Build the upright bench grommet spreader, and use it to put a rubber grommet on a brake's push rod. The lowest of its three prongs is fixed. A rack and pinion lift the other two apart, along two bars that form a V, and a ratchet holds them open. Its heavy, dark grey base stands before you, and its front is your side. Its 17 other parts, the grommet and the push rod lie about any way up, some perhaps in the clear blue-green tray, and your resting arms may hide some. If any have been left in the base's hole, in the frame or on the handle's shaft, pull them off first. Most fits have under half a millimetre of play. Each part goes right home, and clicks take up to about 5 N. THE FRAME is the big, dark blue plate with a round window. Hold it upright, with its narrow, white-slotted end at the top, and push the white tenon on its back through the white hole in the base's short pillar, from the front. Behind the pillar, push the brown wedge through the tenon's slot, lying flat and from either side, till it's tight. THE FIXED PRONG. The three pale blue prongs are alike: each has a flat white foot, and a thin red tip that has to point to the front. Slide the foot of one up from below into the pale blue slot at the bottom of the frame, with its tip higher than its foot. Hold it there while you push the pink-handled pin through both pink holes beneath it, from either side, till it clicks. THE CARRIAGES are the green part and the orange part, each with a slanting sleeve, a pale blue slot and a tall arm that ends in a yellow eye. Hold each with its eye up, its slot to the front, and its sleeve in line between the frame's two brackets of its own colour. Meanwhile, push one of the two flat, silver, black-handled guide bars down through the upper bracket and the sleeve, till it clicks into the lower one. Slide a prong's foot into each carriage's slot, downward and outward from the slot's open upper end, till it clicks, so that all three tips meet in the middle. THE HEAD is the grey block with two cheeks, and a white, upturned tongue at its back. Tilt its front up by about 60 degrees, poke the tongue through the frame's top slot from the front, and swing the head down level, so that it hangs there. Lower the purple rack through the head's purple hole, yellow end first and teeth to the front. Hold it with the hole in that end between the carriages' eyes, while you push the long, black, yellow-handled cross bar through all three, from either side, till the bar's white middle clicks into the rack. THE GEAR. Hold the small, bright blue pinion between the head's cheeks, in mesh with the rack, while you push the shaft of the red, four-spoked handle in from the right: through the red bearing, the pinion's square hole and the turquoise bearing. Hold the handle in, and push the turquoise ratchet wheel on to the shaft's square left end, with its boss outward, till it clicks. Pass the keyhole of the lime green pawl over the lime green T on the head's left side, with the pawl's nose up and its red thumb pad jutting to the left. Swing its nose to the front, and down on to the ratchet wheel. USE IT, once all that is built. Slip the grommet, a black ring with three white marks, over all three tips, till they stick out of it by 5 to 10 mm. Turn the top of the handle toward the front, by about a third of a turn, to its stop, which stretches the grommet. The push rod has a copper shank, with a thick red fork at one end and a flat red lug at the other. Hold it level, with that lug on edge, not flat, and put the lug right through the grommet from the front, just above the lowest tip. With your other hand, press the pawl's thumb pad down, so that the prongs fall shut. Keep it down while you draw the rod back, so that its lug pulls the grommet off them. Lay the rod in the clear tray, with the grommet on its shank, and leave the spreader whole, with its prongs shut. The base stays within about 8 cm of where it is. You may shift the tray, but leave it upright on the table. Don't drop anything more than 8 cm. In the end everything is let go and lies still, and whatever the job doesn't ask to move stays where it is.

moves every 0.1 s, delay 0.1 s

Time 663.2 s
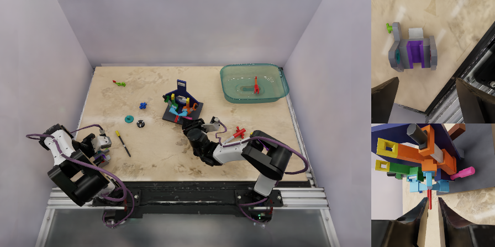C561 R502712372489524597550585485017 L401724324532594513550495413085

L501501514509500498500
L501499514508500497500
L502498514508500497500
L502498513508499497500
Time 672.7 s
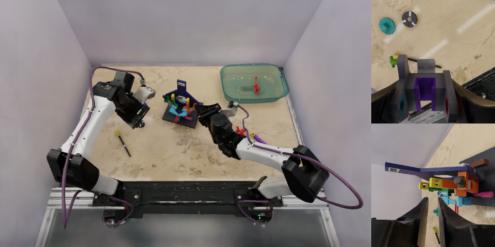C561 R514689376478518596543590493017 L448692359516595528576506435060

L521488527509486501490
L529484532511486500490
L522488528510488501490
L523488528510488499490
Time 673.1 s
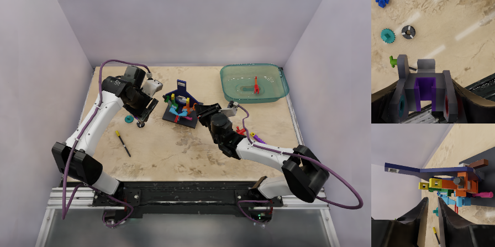C561 R514689376478518596544590493017 L457688363516593533581507441060

L524487529511486498490
L531484532513486497490
L538483532513486496490
L539484532513486495490
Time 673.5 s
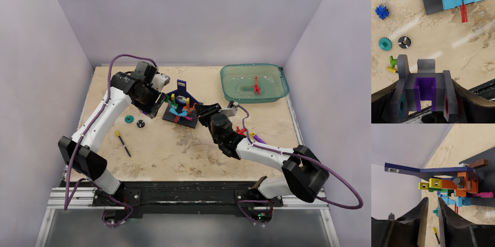C561 R514689376478518596544590493017 L466684367516591538585507448060

L539483533514485494490
L539484532514485493490
L540484531514485492490
L539484531514486492490
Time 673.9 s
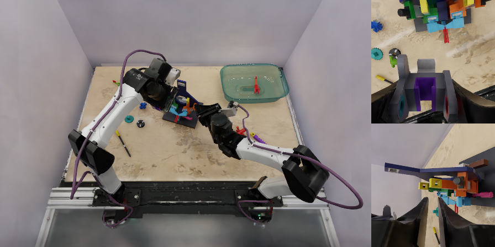C561 R514689376478518596544590493017 L479680370518588544589504455060

L529487529512488493490
L523491532511489495490
L518494533511490496490
L518495535511491496490
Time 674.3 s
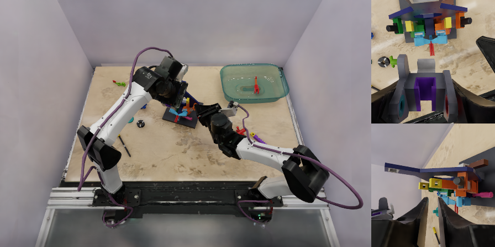C561 R514689376478518596544590493017 L488678373520585548592500461060

L517496531510492497490
L515494530510493497490
L511493528511494498490
L507494526510495499490
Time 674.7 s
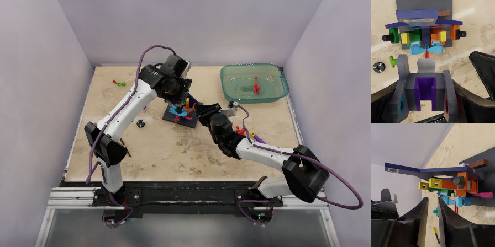C561 R514689376478518596544590493017 L492679377521584550593498464060

L505495526510495499490
L505496526510495499490
L504497527509495500490
L503496528509495500490
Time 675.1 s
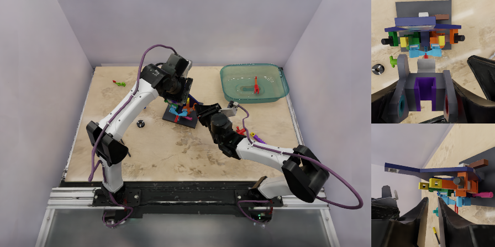C561 R514689376478518596544590493017 L493679378521584550594498465060

L503497529509495500490
L500498527509495500490
L499497525509495500490
L498495524509495500490
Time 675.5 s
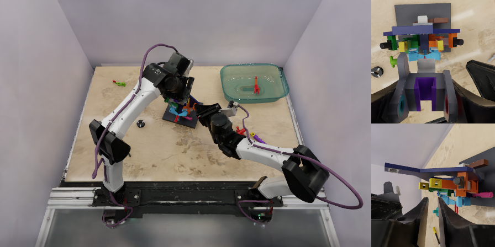C561 R514689376478518596544590493017 L495680380521584551594498465060

L499495524509495500490
L499495524509495500490
L499495524509495500490
L500495521509496500490
L499495517507497499490
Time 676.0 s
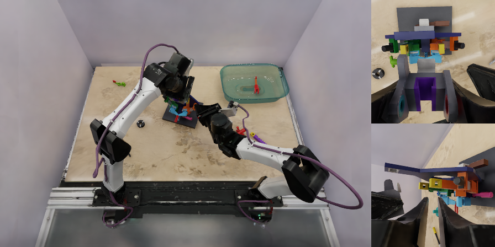C561 R514689376478518596544590493017 L495680382520583553594499466060

L499494512505498499490
L499497507503499499490
L499499503
hold
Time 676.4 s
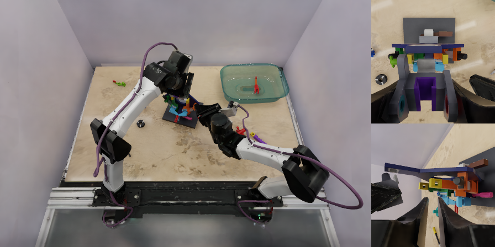C561 R515689376478518596544590493017 L495679386519579558595500469060

L500501498
L500502497
L500502497
L500502497
L500502497
L500502497
L500502497
L500502497
L500502498
L500501499
L500501500
L500501502
L500501503
L501500504
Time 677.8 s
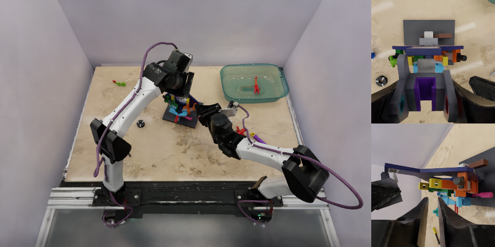C561 R515689376478518596544590493017 L495678386519579559595500469060

L501500505
L502498505
L501497505
L502496505
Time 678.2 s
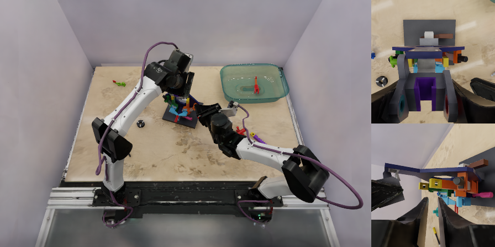C561 R515689376478518596543590493017 L495679387519579558595501468060

L502496505
L502497505
L501498503
L500498502
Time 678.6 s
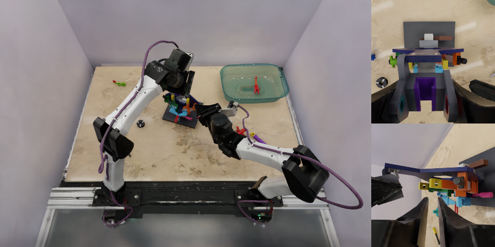C561 R515689376478518596543590493017 L495679388519579558595501468060

L500498502
L500498502
L500498502
hold
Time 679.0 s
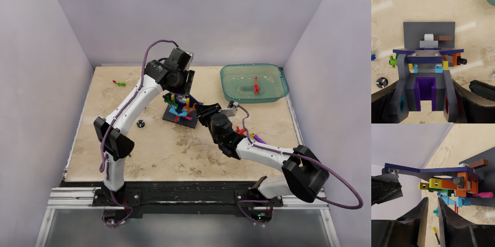C561 R515689376478518596543590493017 L495678389519579558595500468060

hold
hold
hold
hold
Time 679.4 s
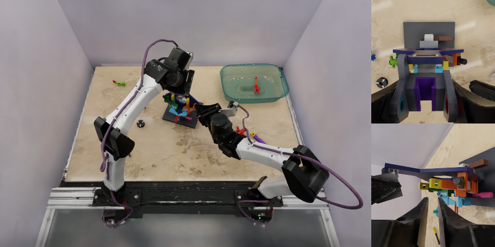C561 R515689376478518596543590493017 L495678389519579558595500468060

hold
L501500501
L501499502
L501500502
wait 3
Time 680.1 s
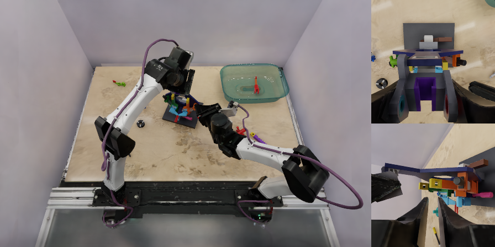C561 R515689376478518596543590493017 L496678389520579558595500468060

L500500501
L501500503501500500490
L501499504
L501499505
L502497507
L502497507502499500490
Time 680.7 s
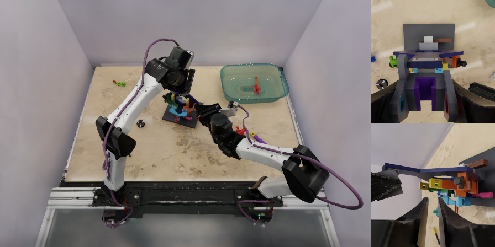C561 R515689376478518596543590493017 L496678390520579558595500468060

L501498504
hold
hold
hold
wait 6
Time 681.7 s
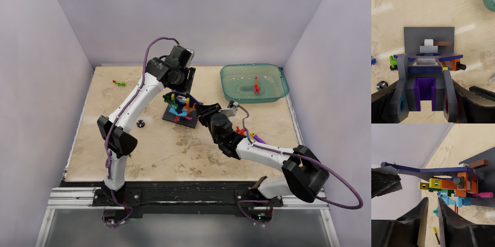C561 R515689376478518596543590493017 L496678392519578559595500469060

L499500501501500499490
L499500501502500499490
L500500501503500499490
L500500498503500499490
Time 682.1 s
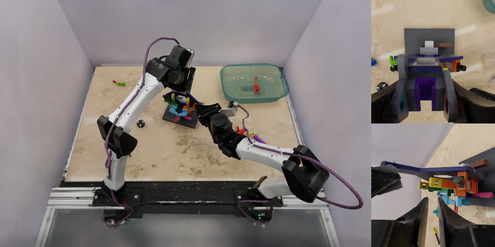C561 R515689376478518596543590493017 L496678392520577560595500469060

L499501497503501499490
L499501498
L499500498503501500490
L500501498503501500490
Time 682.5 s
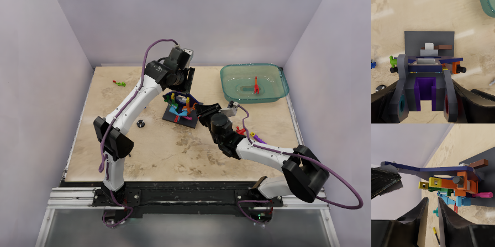C561 R515689376478518596543590493017 L496678393521575563595500469060

L500501497503501500490
L501501496503501500490
L501501497504501500490
L501501497504501500490
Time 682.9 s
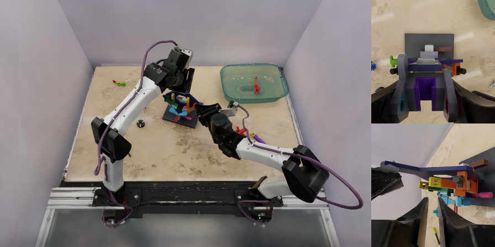C561 R515689376478518596543590493017 L496678393521573565595499469060

L501501497504501500490
L501501498504501500490
L501501498504501500490
L501501498504501500490
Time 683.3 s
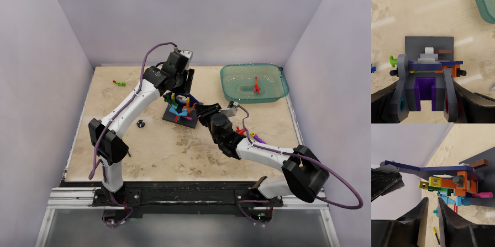C561 R515689376478518596543590493017 L496678393522570568595499470060

L501501498504501500490
L501501498504501500490
L501501497504501500490
L501501498504501500490
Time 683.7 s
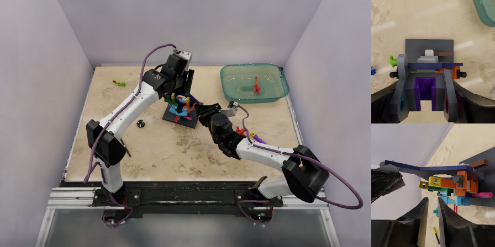C561 R515689376478518596543590493017 L496678393523567570595499470060

L501501498504501500490
L501501498504501500490
L501501498504501500490
L501501498504501500490
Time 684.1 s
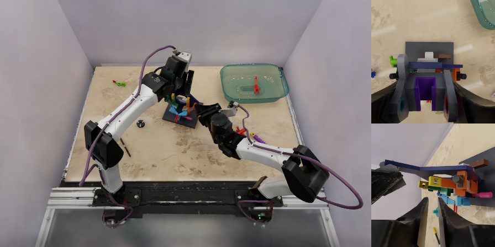C561 R515689376478518596543590493017 L496678393524565573595499470060

L501501498505501499490
L501501498505501499490
L501501498505501499490
L501501499504501500490
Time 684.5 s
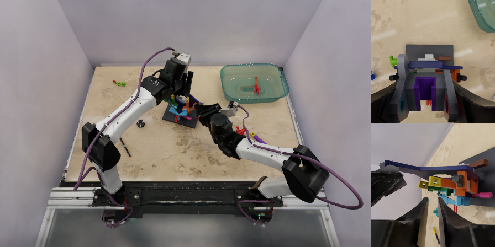C561 R515689376478518596543590493017 L496678393525561575595499470060

L501501499505501500490
L501501499505501500490
L501501499505501500490
L502501499505501500490
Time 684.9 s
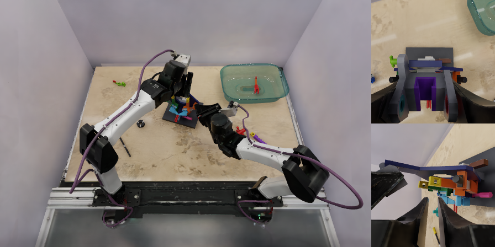C561 R515689376478518596543590493017 L496678393525558577595499469060

L502501499505501500490
L502501499505501499490
L502501500505501499490
L502501500505501499490
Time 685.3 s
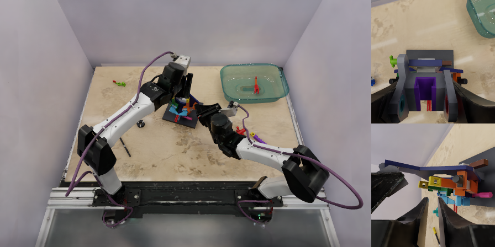C561 R515689376478518596543590493016 L496678393526555579595500469060

L502501500505501499490
L502501500505501499490
L502501500505501499490
L502501500505501499490
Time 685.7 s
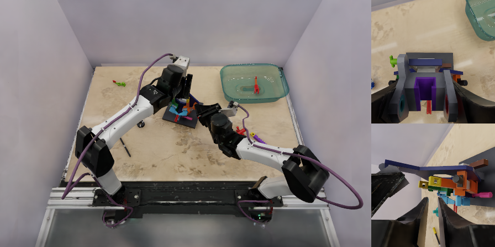C561 R515689376478518596543590493016 L496678393527551581595499469060

L502501500505500499490
L502501501506500499490
L502501502506500499490
L502501503506500499490
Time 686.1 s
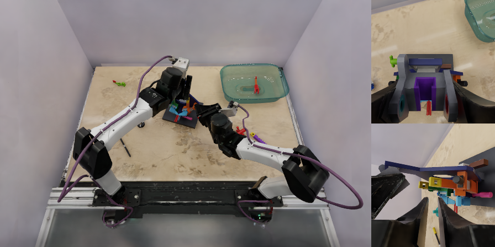C561 R515689376478518596543590493016 L496679392527549583595499469060

L503501503506500499490
L503501504507500499490
L503501504507500498490
L502501504507500498490
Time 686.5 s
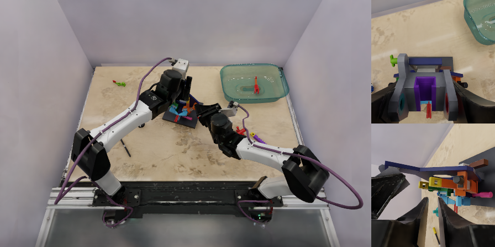C561 R515689376478518596543590493016 L496679392528545585595500469060

L502501504506500498490
L503501504506500499490
L503502504506500499490
L503502504506500499490
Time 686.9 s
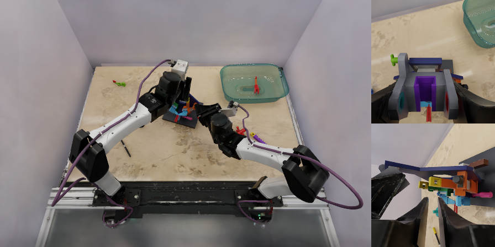C561 R515689376478518596543590493016 L496678393529541586595500469060

L502502504507500498490
L503502504507500498490
L503502504507500498490
L503502504506500499490
